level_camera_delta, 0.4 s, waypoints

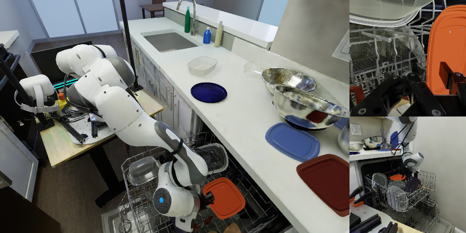R 150 797 301, 55 79 26, 72 -61 34, 36. Camera 517, 0 66 75, 100 0 0

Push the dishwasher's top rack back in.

R420382475498500506499
